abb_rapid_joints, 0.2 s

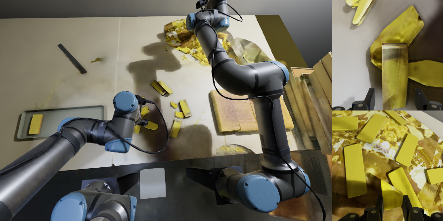R joints -82 -159 -25 -62 87 -21, 1000 -325 90, 43 0 -90, 42 -88 20, 28. L joints -101 -88 -138 -43 94 3, 335 136 58, 6 4 -100, -25 -97 -5, 56. Camera 130 20 765, 36 -7 -93, -8 -100 4
T_ROB_R: MoveAbsJ [-81.6,-159.4,-25.2,-61.8,86.8,-20.5], vmax, fine, tool0;
T_ROB_R: g_MoveTo 28.4;
T_ROB_L: MoveAbsJ [-101.2,-87.7,-138.3,-42.5,94.0,3.4], vmax, fine, tool0;
T_ROB_L: g_MoveTo 55.7;

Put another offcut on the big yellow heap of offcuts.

T_ROB_R: MoveAbsJ [-81.3,-156.4,-29.4,-60.9,86.7,-20.5], vmax, fine, tool0;
T_ROB_R: g_MoveTo 45.9;
T_ROB_L: MoveAbsJ [-104.4,-86.9,-141.9,-35.8,98.6,0.0], vmax, fine, tool0;
T_ROB_L: g_MoveTo 55.2;
